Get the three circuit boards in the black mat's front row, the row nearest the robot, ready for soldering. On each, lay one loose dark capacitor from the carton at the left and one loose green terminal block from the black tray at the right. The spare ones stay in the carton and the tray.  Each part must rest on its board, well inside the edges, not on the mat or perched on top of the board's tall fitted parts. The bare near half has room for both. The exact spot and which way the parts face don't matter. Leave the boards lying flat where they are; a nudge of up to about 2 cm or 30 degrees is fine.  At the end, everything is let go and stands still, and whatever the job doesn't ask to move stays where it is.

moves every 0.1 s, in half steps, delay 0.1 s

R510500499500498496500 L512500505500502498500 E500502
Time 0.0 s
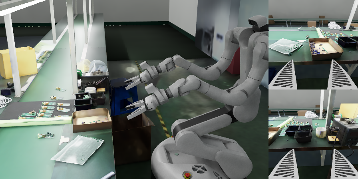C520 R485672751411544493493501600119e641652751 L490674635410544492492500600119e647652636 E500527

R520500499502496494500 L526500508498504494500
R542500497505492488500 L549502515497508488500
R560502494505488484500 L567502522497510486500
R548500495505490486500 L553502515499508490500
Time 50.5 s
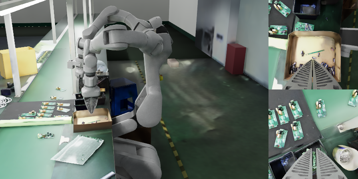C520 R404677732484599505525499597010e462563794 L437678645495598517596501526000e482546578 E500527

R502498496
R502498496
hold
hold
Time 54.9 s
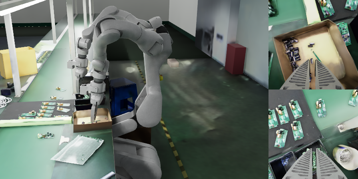C520 R404677732485599504525499597010e462563794 L440692646484599502513500599017e470541594 E500527

hold
hold
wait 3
L500504498498498498500
L500508498
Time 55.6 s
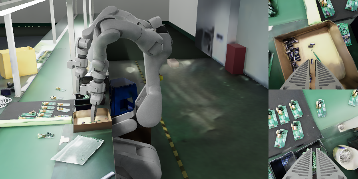C520 R404677732485599504525499597009e462563794 L439692646484599502512500599017e470541594 E500527

L500512500
L500516502
L498514502
L498512502
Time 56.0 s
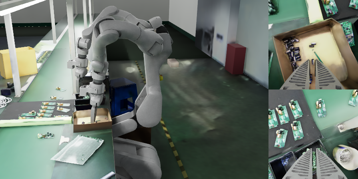C520 R404677732485599504525499597009e462563794 L439694645485599501510501599017e468542595 E500527

L498508502
L498506502
L500504502500500500495
L500502502500500500495e496496508
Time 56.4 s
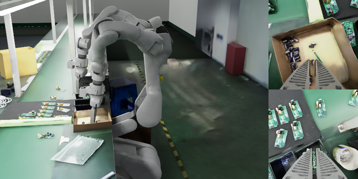C520 R404677732485599504525499597009e462563794 L439695645485599501510501599016e468543595 E500527

L500500502500500500494
L500500502500500500495
L500500502500500500495
L500500502500500500495
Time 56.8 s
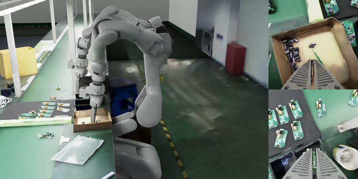C520 R404677732485599504525499597009e462563794 L439696646485599501511501599007e467542596 E500527

L500500502500500500495
L500500500500500500495
L500484500500500500507
L500468502
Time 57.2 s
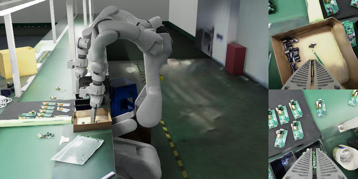C520 R404677732485599504525499597009e462563794 L439695646485599501510501599007e468541596 E500527

L502438502
L502416500
L498424500
L496442500
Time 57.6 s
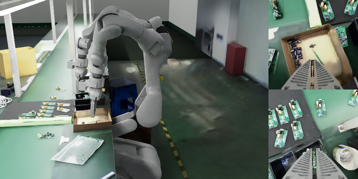C520 R404677732485599504525499597009e462563794 L439684646485599501510501600007e474535594 E500527

L500472500
L502490500
L504498498
L504498498
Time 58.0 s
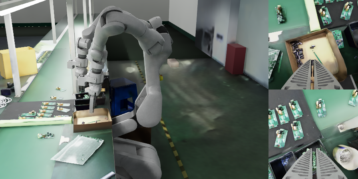C520 R404677732485599504525499597009e462563794 L438678646484599501510501600007e478531593 E500527

L504500498
L504500500
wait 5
R495500490500496502500
R487498479500490502500
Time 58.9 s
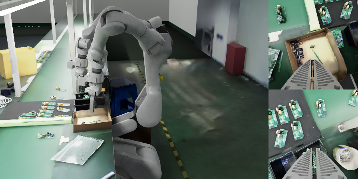C520 R404677731485599504525499597009e461563793 L439678646484599501510501599007e478531593 E500527

R475498456500480502500
R465498442500474502500
R475502452502480502500e471484454
R473502452502478500500e471486452
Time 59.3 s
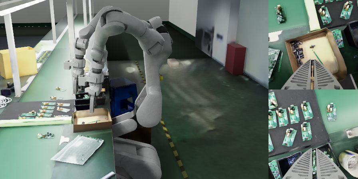C520 R399676723484599502512500599009e456563787 L439678646484599501510501599007e478531593 E500527

R467496442500474500500
R469498442500476502500
R469502444500476502500
R466502438500472500500 Le502492508
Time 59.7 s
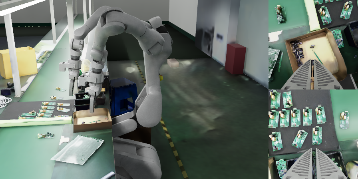C520 R393675712483599500496500600009e451562777 L439678646484599501510501599007e478531593 E500527

R469502444502474500500 Le502492508
R473514448502476500500
R473522448500474502500
R484548465500482500500
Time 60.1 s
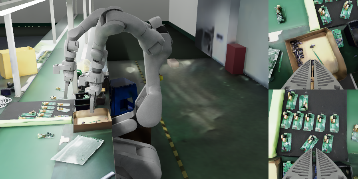C520 R386676700482598497479499598009e445565767 L439678646485599501511501599007e478530594 E500527

R495570484
R498556494
R500542498
R496536500
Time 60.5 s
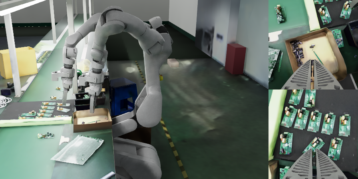C520 R385686696483599496473500596009e443572762 L439678646485599501511501599007e478530594 E500527

R498532502
R498524502
R496516502
R496510502e500518504
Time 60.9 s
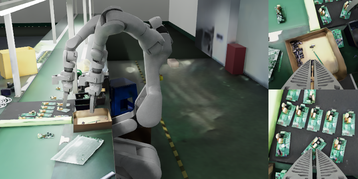C520 R385691696484599496473500596009e443575762 L439678646485599501510501599007e478530594 E500527

R496504502500500502514e500514506
R498504506500502500509
R498502504
R496500502
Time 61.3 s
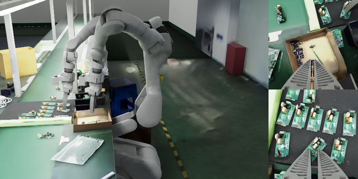C520 R385692696483598496474500596019e443577762 L439678646485599501510501599007e478530594 E500527

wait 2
L492500506500506500500
L485500513502510502500
R500486500 L468500530502522502500
R500472500 L455500543502532502500
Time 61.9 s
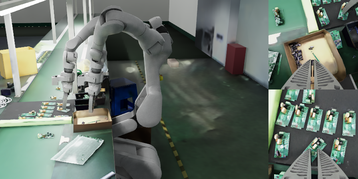C520 R385692697483598496474500597019e443576762 L436678648484599503515500599007e477530596 E500527

R502446500 L451502543500534502500
R502428502 L456504539500532500500
R500432502 L466504532500526500500
R517450519496496508495 L466504532498526502500e473518520
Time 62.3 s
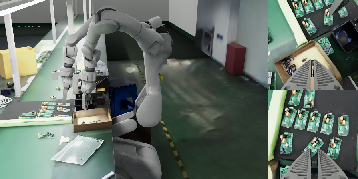C520 R385682697483598496474500597019e444571765 L426677657483598508536499593007e471531603 E500527

R538462538493492514495 L460502538500530502500e470520524
R534470538491492513494 L468506530500524500500
R534480538489494513495 L470506526500522500500
R541492547489492515495 L466504530500524500500
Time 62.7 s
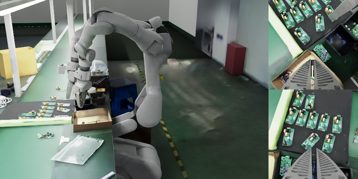C520 R392676703476597491469501595010e450566778 L418677665483598512552499586007e467534607 E500527

R551494549489492515495e574498599 L464502530500524500500
R532492528491496510495e552496561 L479504519498516500500
R529488524489494511500 L479504519498516500500
R538494540489492515500 L470502528500524502500
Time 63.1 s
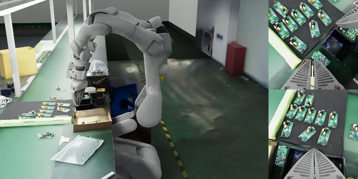C520 R400676712468593485463502593000e463566795 L411677671484598514563499578007e463536612 E500527

R553494545487492515500 L464502532500526502500e479524521
R531490524489496509507 L481504517500516500500
R531492522487494511500 L475508521500518500500
R538500538487488519500 L458504538500528502500
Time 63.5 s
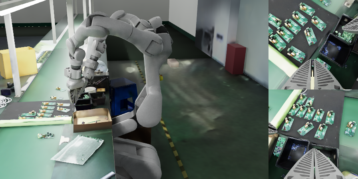C520 R407676721460589478458504591000e480574808 L405677677485597518574499567007e460539616 E500527

R535496524487492513500e630582536 L466504530500522500500
R508512502492500506500e546526509 L466506530500524500500
R480528493 L456502539500530502500
R490534495 L466502532500522502500
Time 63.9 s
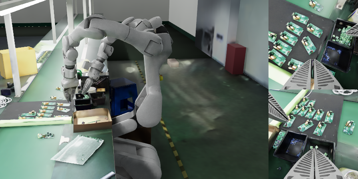C520 R411679725454584471454505589000e497585814 L396676684487597522585500552007e457542623 E500527

R498534494 L475512525500520502500
R491532489 L468518528500526502500
R492522492 L475544525500518500500
R502512496 L485566515e477556515
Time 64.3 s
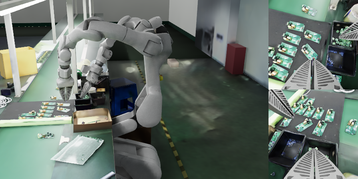C520 R409685724454584471454505589000e492582813 L390679690490597524593500538007e454547630 E500527

R500502496e492486498 L496558508e482548501
R500500496e492486498 L502550500
R496494496 L498546494
R498496496 L498536498
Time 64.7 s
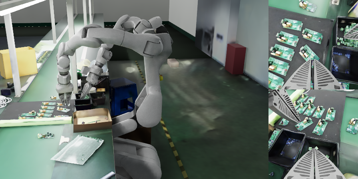C520 R409686724454584471454505589000e490581813 L389689692491597524593500536007e451555632 E500527

L498526498
L496516496
L496512496
L496506498500500502514
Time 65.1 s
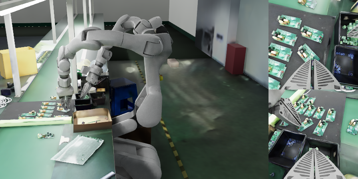C520 R409686724454584471453505588000e490580813 L389693692491597524593499536007e450558633 E500527

L496504498500500502509
L498502496
L498502496
L498502498
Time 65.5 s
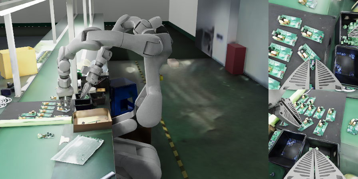C520 R409686724455584471454505588000e490580813 L389694692490597524593500536016e450558633 E500527

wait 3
L500488500
L500474500
L498448500
L502430498
L500440498
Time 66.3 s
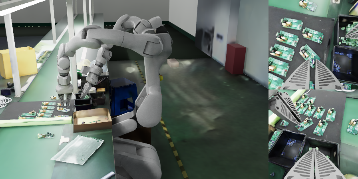C520 R409686724455584471454506588000e490580813 L389688692490596524593501536016e451555631 E500527

L521456481498500500505
L544460467496500498505
L542462466e517470445
L542476462e516480439
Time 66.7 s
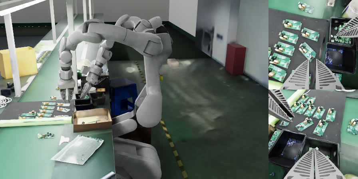C520 R409686724455584471454506588000e490580813 L394679688491597523594501535019e454547626 E500527

L553496449496498498500
L559500449
L557498451
L559498449496498498500
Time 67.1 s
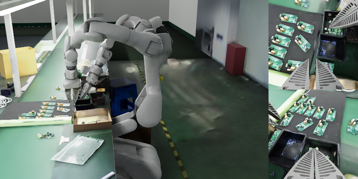C520 R409686724455584471454506588000e490580813 L404678680491597522594501535019e458544615 E500527

L559498451
L559498451496500498500e525498441
L561498451e528500440
L559500451496500498500
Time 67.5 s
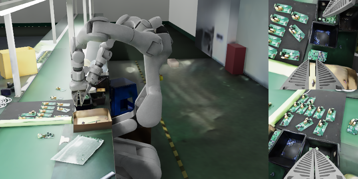C520 R409686724455584471454506588000e490580813 L416678671492598520594501535019e463542604 E500527

L557498449
L559498451496500498500
L559498451
L559498453496498498500e535506448
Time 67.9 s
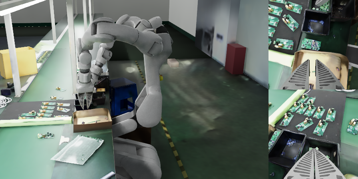C520 R409686724455584471454506588000e490580813 L427678662493598518594501535019e469541595 E500527

L559498451
L559498453496500498500
L553512457
L542522464
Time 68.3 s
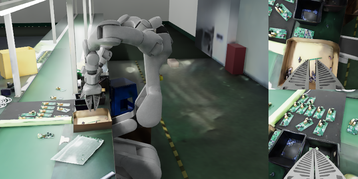C520 R409686724455584471454506588000e490580813 L439679653494599516594500535019e475543585 E500527

L531518476
L513522489
L502530496
L504532500
